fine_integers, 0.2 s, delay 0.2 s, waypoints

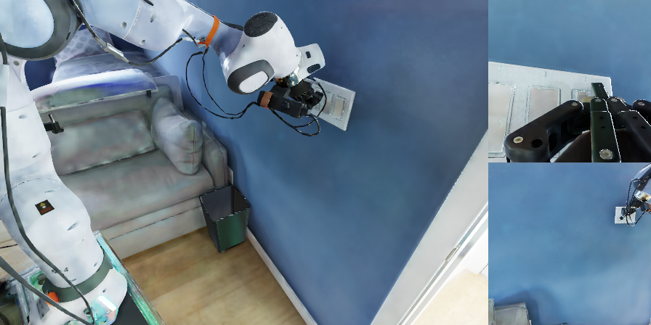R 708 -153 376, 71 -2 -71, 3 100 1, 0. Camera 36 -523 658, 59 59 -56, 70 -72 -2
70788,-15336,37601,437,23537,-88,0

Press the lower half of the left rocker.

72737,-16102,37417,620,23576,-224,31
